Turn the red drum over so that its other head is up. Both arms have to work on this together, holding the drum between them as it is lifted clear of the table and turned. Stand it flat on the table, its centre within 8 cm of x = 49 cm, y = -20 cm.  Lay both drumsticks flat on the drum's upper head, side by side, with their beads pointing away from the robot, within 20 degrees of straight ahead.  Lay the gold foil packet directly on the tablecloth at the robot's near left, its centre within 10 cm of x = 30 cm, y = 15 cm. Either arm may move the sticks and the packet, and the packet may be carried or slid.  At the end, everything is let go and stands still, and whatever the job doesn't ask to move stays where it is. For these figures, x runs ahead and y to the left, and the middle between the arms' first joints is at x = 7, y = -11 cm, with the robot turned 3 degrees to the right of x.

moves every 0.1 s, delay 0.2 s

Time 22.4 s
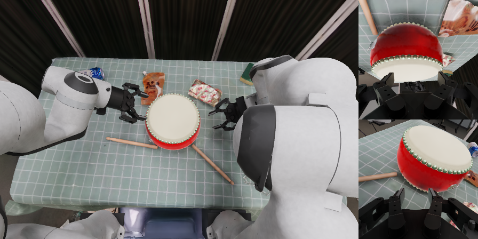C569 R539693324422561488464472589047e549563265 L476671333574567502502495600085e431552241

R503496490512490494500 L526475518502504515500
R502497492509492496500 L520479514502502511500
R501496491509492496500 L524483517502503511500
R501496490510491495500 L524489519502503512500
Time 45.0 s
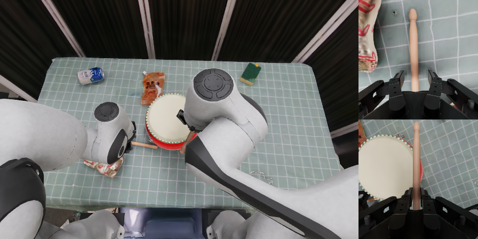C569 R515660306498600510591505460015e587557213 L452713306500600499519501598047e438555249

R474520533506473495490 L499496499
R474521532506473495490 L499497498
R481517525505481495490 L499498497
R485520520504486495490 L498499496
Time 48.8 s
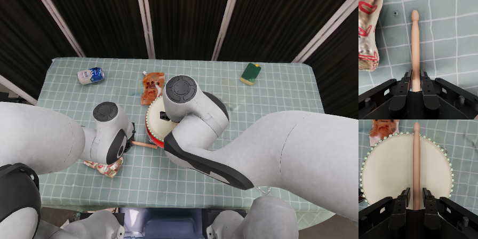C569 R503678321499599517600500505025e563551233 L452712306501600499519500598014e437555248

L500501499500500500486
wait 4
R500493498 L499495497
R500487497 L498489495
R505472492 L496471491500502500490
R510458488 L494453487501503500490
R521458481 L495442488502508500490
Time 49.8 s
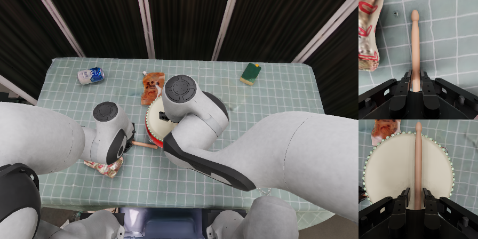C569 R503676320499599516600500506025e565551232 L452711306501600499519501598014e437554246

R530463475 L497437489503511499490
R537472470 L498439490503514499490
R529486474 L497456492503511500490
R529492472 L497463494502512500490
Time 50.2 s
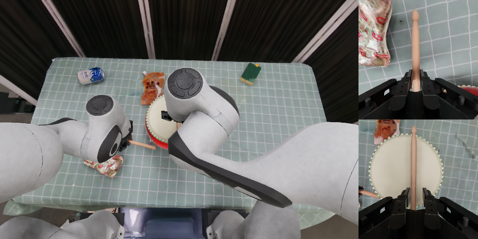C569 R508663314500599516600499506025e580554223 L452697304501600498529502596014e431550231

R530495470 L497467495502514500490
R535494468 L498466497501517501490
R527496475 L498473498502512501490
R528494474 L502470502502514501490
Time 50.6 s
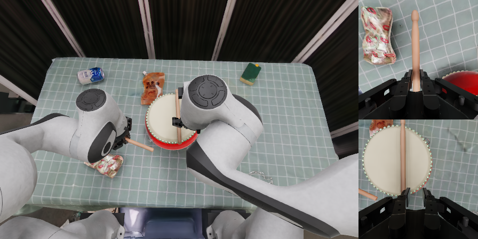C569 R515661307499599515600500505025e591559214 L452688303501600498540501592014e426549219

R531493472 L505468504502516500490
R530494474 L505469505501516501490
R527495478502499500540 L511468509502519501490
R522496481502498501540 L516468512502522501490
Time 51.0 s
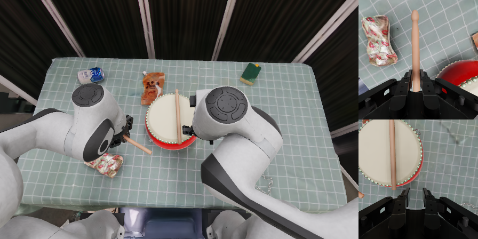C569 R524658298499599515600500504025e601567202 L454681303501600498554501584014e424550213

R515499488502498500540 L522471515502525501490
R510501493502498500540 L527474518501526501490
R506502497502499499532 L532479521501526501490
R505503499502499498520 L535485524500526501490
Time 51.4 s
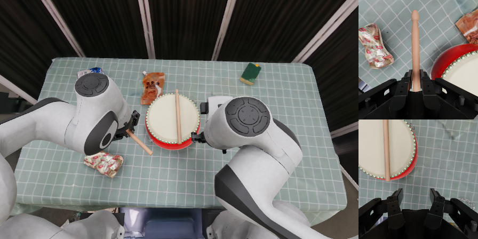C569 R528657294497599516600502504059e607574194 L459674306501600499570500571014e422550212

R505504501501499498507 L538493527500525501490
R505504501e505504502 L541499529499525502490
R505503501e506504503 L532503524498517502490
R503502500 L534504525498517502490
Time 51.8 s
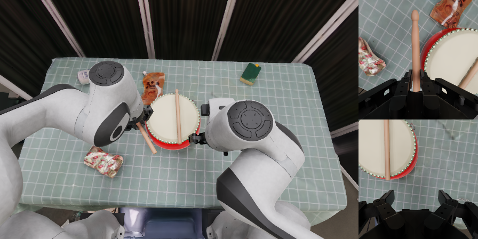C569 R529657294498599517600501505085e608576193 L471668312501600502589498546014e424550216

L537503526498519501490
L530502521498516501490
R498500499 L534502523498517501490
R497500499 L534503522498517501490
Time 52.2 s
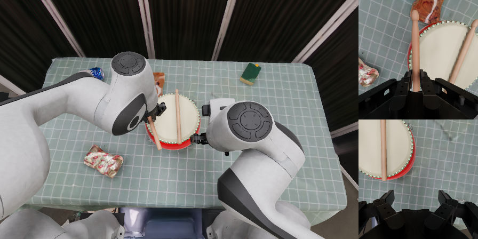C569 R530657294499599517600500506085e608576193 L480668317501600501596499529014e429550224

R497500499 L532503521498515500490
R498500500e507504507 L527510518498512500490
Re507504507 L521515514499509500490
L517518512499506500490
